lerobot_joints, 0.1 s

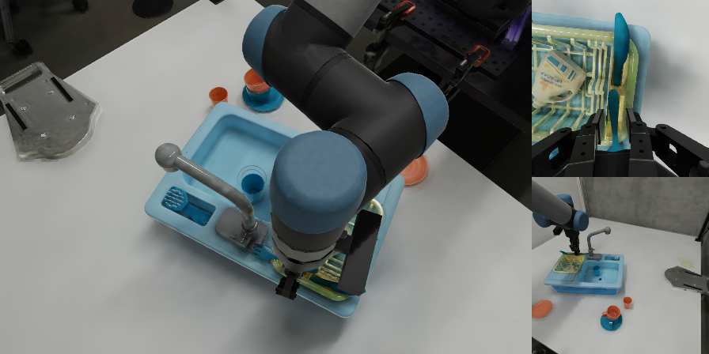R joints -180 -48 89 -131 -90 242, 679 129 133, 0 0 -100, 89 47 0, 25. Camera 795 203 685, -29 -34 -89, -74 67 -2
{"j1.pos": -180.4, "j2.pos": -48.4, "j3.pos": 89.3, "j4.pos": -130.7, "j5.pos": -90.1, "j6.pos": 241.9, "grip.pos": 30}

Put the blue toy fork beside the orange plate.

{"j1.pos": -180.4, "j2.pos": -48.4, "j3.pos": 89.3, "j4.pos": -130.7, "j5.pos": -90.2, "j6.pos": 241.9, "grip.pos": 0}
